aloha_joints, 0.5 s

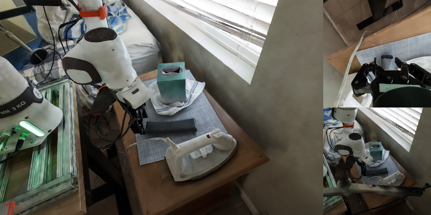R joints -24 32 11 -161 22 199 -11, 311 -105 55, 6 -3 -100, 41 91 0, 70. Camera 295 -491 542, 16 65 -74, 91 -38 -14
[-0.418, 0.566, 0.187, -2.817, 0.389, 3.466, -0.193, 0.80]

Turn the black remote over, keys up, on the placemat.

[-0.417, 0.684, 0.191, -2.754, 0.374, 3.529, -0.190, 0.80]
